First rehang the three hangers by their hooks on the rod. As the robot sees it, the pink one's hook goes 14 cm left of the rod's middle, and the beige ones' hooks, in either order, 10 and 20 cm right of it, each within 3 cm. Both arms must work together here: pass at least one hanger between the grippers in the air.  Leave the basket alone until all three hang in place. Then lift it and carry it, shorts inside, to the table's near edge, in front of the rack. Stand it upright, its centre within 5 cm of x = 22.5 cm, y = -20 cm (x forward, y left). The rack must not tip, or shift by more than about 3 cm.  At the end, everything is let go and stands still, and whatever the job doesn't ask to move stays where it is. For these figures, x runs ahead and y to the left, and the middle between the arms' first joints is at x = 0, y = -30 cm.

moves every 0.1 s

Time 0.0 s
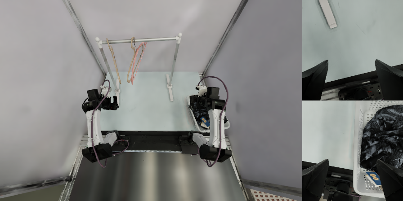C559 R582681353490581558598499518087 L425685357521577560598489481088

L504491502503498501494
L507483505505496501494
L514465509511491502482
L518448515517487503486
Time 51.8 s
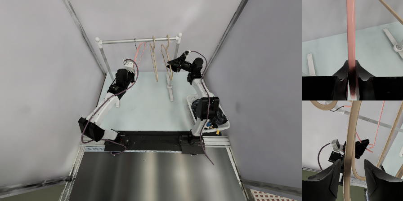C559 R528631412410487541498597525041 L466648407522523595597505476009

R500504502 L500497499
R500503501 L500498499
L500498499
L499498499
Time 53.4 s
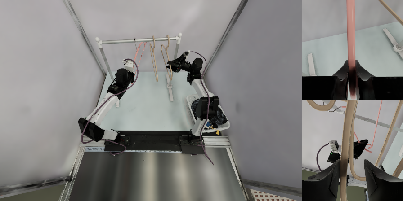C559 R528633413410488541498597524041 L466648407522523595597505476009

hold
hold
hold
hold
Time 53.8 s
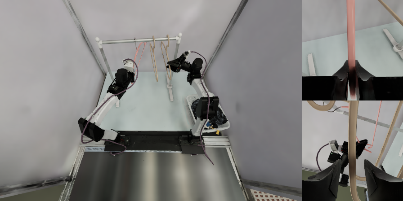C559 R528633413410488541498597524041 L466648407522523595597505476009

hold
hold
hold
hold
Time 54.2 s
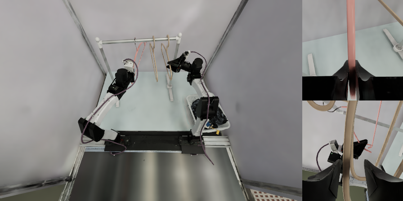C559 R528633413410488541498597524041 L466648407522523595597505476009

hold
hold
hold
hold
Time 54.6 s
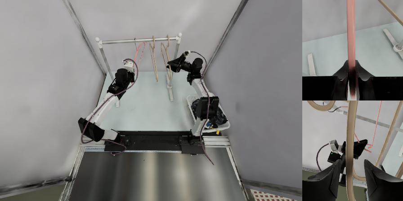C559 R528633413410488541498597524041 L466648407522523595597505476009

hold
hold
hold
hold
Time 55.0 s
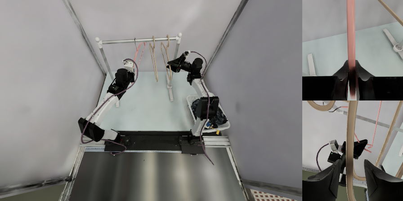C559 R528633413410488541498597524041 L466648407522523595597505476009

hold
hold
hold
hold
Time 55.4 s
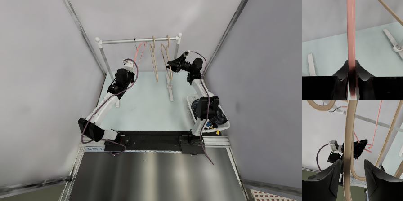C559 R528633413410488541498597524041 L466648407522523595597505476009

hold
hold
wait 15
R509501496 L497494500501500499493
R518503492 L494488500502500499493
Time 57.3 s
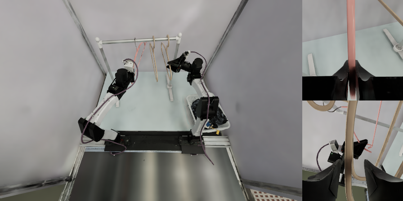C559 R528633413410488541498597523041 L466648407522523595597505476009

R531507483500501498500 L479488498502499499493
R542507475501502496500 L465487496
R536506469504503491500 L455488493502499500493
R526505467506503487500 L453492490501500500493
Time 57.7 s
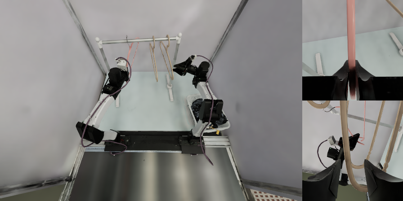C559 R541637408412492546502598520041 L454643406517519597598504482009

R515512469505503484500 L458500490500502501493
R512522473502504483500 L461506491498503502493
R512533475499506481500 L468512493497504502493
R516539477497508480500 L475514493496505502493
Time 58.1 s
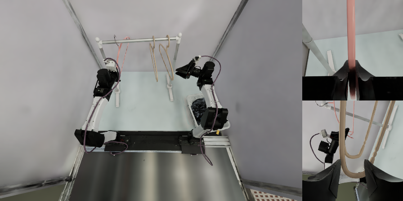C559 R544638399413503550517595525041 L438643404513519597599504486009

R519543473497510477500 L490516494496506502493
R522546469498512475500 L500518496496506502493
R526552462498513470500 L506514497497506502493
R530557457497513465500 L507509498498505501493
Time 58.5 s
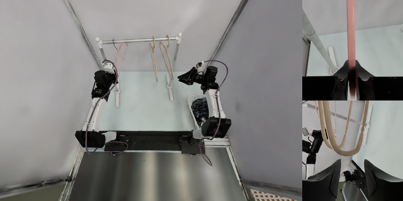C559 R549648390423522560541589521041 L435648403514522596599504484009

R533560453496512462500 L506503499500504501493
R536563451495510459500 L504501499500503501493
R537565449493508458500 L504501499500503501525
R539564449492505458500 L504500499501502501525
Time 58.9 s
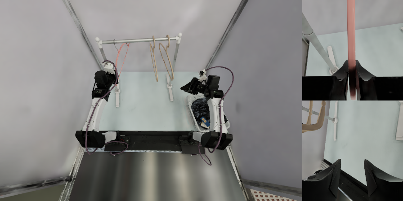C559 R558661376442547567572568514041 L435648403516523596598504483020

R539561448490502458500 L503500499500502501522
R540559448489500459500 L502501500
R539555449488497459496 L502502500
R539553448487496460500 L502502501
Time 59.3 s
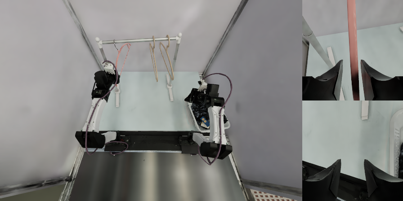C559 R567674363463566565590542508041 L436648403517522596598505482032

R538551448486494460495 L501502501
R538549448486494460500
R538546450486494461500
R538543452486494462500
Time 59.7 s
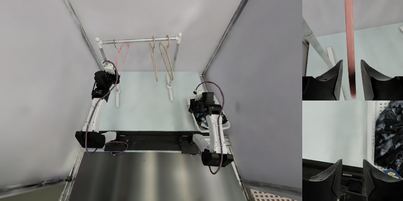C559 R576688348487582556599508511037 L436648403517522596598505482032

R534534461488496468500
R529527469490497474500
R522515482493499482500
R515509490495500489500
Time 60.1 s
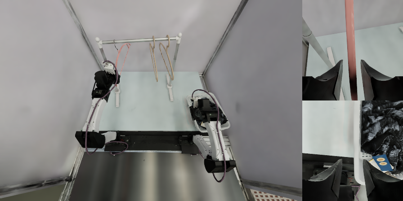C559 R584696338506586550597484515037 L436648403517522596598505481032

R509506495495500493500
R505505496496500496500
R504505496496499497500
R503505497496499497500
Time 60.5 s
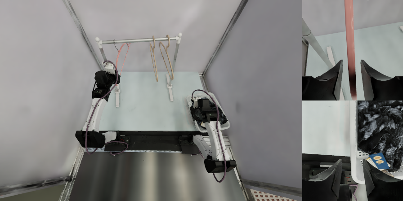C559 R585696337510586550597481515037 L436648403517523596598505481032

R502505497496499498500
R501504498497499498500
R500503499
L500498500
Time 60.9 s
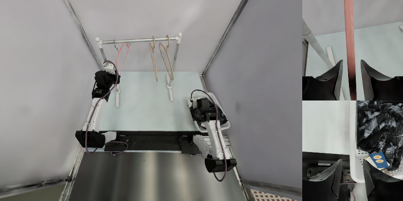C559 R585697337511588547596479516037 L436649403517523596598504481032

L500498500
L499498500
L499498500
L499498500
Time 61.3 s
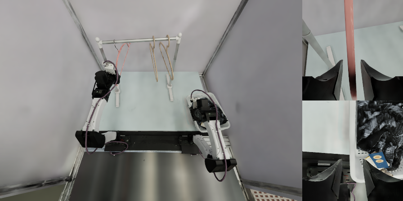C559 R585697336511588547596479517037 L436649403517523596598504481032

L499498500
L499498500
L499498500
L499498500
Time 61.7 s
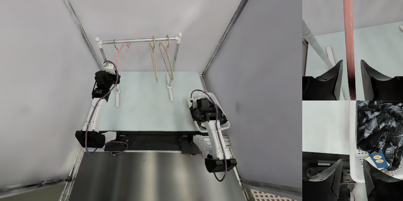C559 R585697336511588547596479517037 L436648403517523596598504481032

L499498500
L499498500
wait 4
R501508504 L498497490
R502516508 L496496481
R503526514 L493495465500500499507
R503529520502499501500 L491493451500500499507
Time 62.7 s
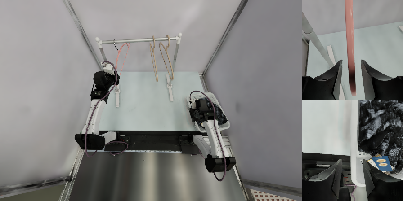C559 R586703337511589544596479518037 L435645398516521596598505482036

R503531526503498501500 L486512446495499498521
R502531529505498502500 L484537447488498496516
R501529530506497502500 L483562456481497494534
R501528531507497502500 L483576463477497493524
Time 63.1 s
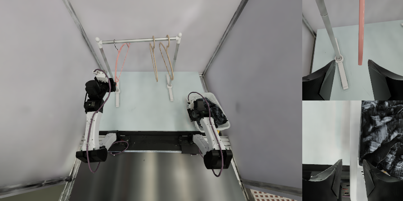C559 R587715341512590542596479519037 L428648383511524597599503488068

R500521529507497502500 L489568471480498492527
R500516526507498502500 L494556477483499493511
R500510523507499502500 L501536485489502494507
R500508520506499502500 L504524491493503495500
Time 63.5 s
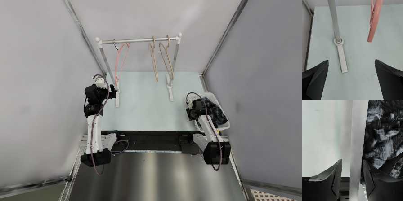C559 R588722345511590542596479520037 L424659377508535593600498492087

R500504516505499502500 L505519495495503496500
R499500512505499502500 L506517496496503497500
R499498509504499502500 L506517496496502497500
R499498507504499502500 L506517496496502497500
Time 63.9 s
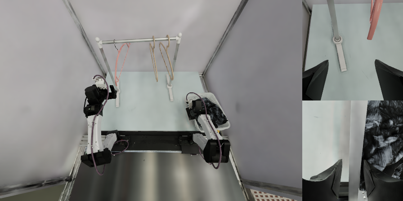C559 R588723347511589544596478520037 L424661376509537593600496491087

R499498506503500502463 L505514497497502498500
R499498505503500502463 L503507498
R498498504502500502476 L502502500
R494500501501498504488
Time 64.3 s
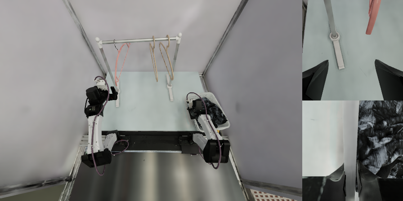C559 R589723348513588546595476518013 L425664375512539591599494490087

R494501501501499504488
R494500501501499504488
R493501501500499503490
R494501501500499503490
R494501501500499503490
R495501501500499503490
R494501501500499503490
R495501501500499503490
R495501501500499503490
R495501501500499503490
R495501501500499503490
R496501501
R496501501
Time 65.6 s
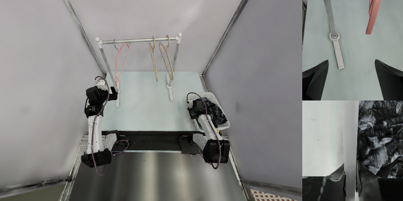C559 R589722349513588546595476518013 L425664375512539591599494490087

R496500501
R496500501
R497500500
R498500500
R498500500
R498500500
R498500500
R498500500
R498500500
R498500500
R498500500
R498500500
R498500500
R498500500
R500493502500501499490
R501487503500501496490
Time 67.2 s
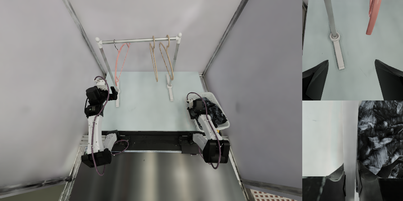C559 R589722349511588546596478519013 L425664376511539591599494490087

R504474506500503492490
R511464508499504487490
R521453509499507480490
R531447508498510473490
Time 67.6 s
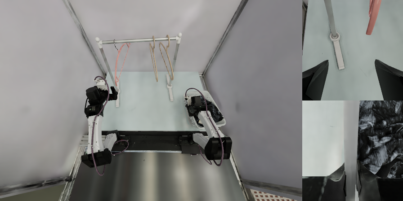C559 R582715352504590544596485522012 L425664376511539591599494490087

R533441510500506466490
R534436514503502460490
R520447515507491462490
R509458516510483465490
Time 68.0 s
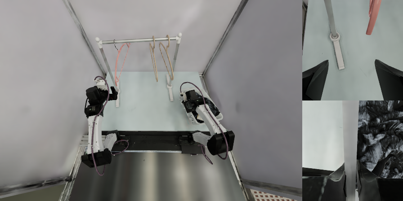C559 R574705355505591542592479534012 L425664376511539591599494490087

R495468513512477469490
R486471514514474472490
R478471513516476474490
R473470512519479476490
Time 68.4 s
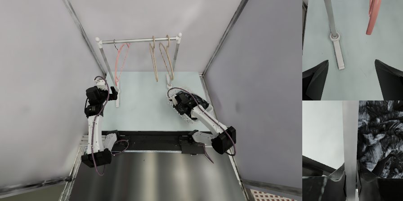C559 R556705350493591540573478564012 L425664376511539591599494490087

R470470510521484478490
R469471510523488480490
R469472511525492482490
R468472514527493484490
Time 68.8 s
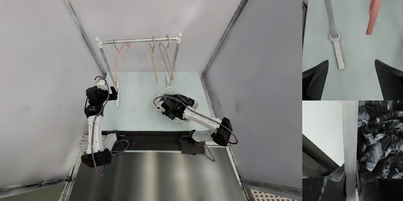C559 R536706341484593534552478582012 L425664376511539591599494490087

R464471517528493487490
R461470520529493489490
R456469523531492491490
R452470524532491493490
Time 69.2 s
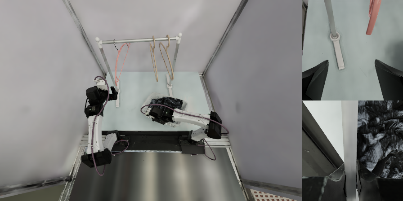C559 R517707331481593530536478591012 L425664376511539591599494490087

R448470525532490495490
R444469526532490497490
R442468527532489499490
R440468527532488500490
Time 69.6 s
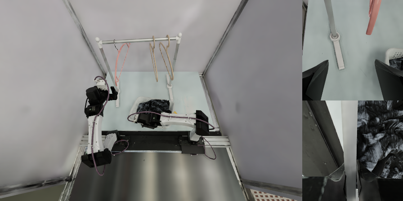C559 R499708325476593527522478595012 L425664376511539591599494490087

R445473528531488501490
R448478529530489501490
R465489534529493502490
R477498537527496502490
